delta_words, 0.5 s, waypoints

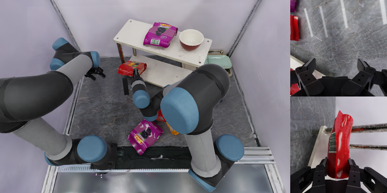R -95 763 604, -17 43 89, 0 -90 44, 35. L -324 794 602, 46 88 -10, -86 47 20, 85. Camera 947, -4 86 50, 100 5 0

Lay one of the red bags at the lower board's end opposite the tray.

R right 40 down 22 away 84 tipaway 0 close 35 L right 0 tipaway 0 close 1
